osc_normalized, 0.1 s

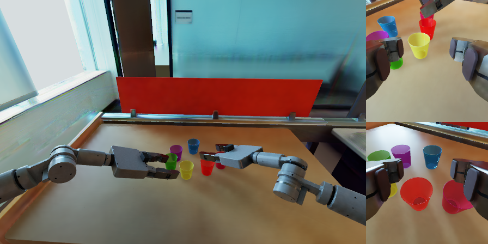R 805 -147 138, 72 50 -48, 55 -83 -3, 101. L 677 61 148, 42 -75 -51, -88 -47 -4, 102. Base. Camera 53 0 755, 87 0 -50, 1 -100 0

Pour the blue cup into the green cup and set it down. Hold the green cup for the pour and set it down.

[0.000, 0.000, 0.000, 0.000, 0.000, 0.000, -1.00, 0.000, 0.000, 0.000, 0.000, 0.000, 0.000, -1.00, 0.029, 0.006, 0.001]
